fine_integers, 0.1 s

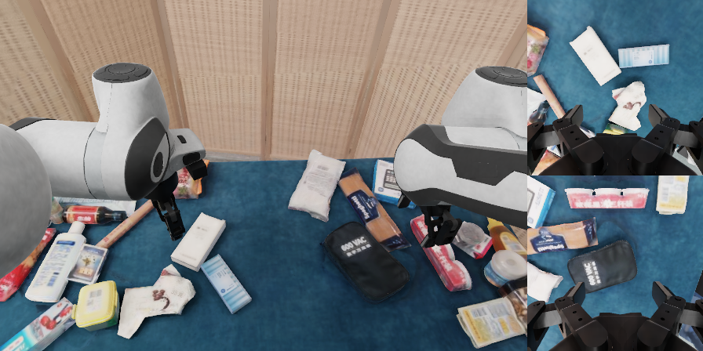R 392 -254 238, 3 0 -100, -97 -24 -3, 85. L 391 230 231, 3 3 -100, -83 -55 -4, 85. Camera -4 36 784, 68 1 -73, 3 -100 1
39195,-25427,23788,-24618,19196,-282,8494,39106,23026,23067,-27344,14709,-202,8491

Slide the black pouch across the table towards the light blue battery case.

46070,-25835,17001,-26824,16430,-14,8494,45609,21241,15365,-30194,8760,122,8491
